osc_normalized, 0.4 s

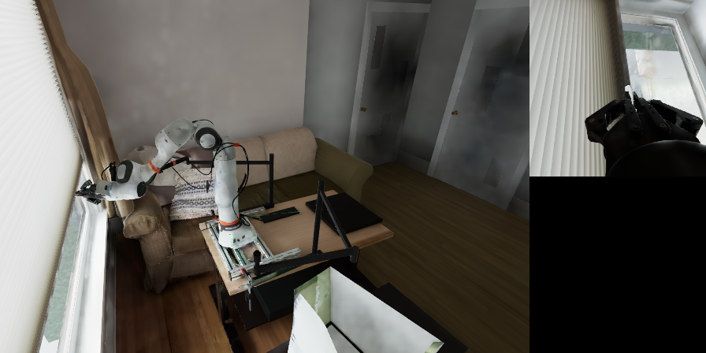R 166 680 675, 55 82 -16, -8 -15 -99, 10. Camera -1260 355 1362, 81 -37 -46, -42 -91 0

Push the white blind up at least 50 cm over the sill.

[-0.003, -0.005, -0.290, 0.000, 0.003, 0.002, 1.00]
